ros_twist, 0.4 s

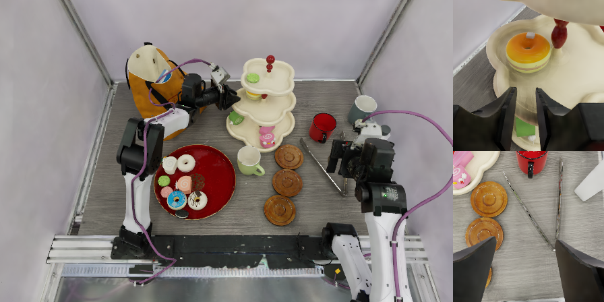R 213 -320 233, 82 -7 -57, -8 -100 0, 71. L 519 -5 172, 46 -88 -13, -88 -47 4, 24. Camera -176 13 961, 50 2 -87, 1 -100 -2

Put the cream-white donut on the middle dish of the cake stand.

right_twist: {linear: {x: 0.000, y: 0.000, z: 0.000}, angular: {x: 0.00, y: 0.00, z: 0.00}}
right_gripper: {position: 0.072}
left_twist: {linear: {x: -0.009, y: 0.027, z: 0.005}, angular: {x: 0.00, y: 0.01, z: 0.02}}
left_gripper: {position: 0.024}
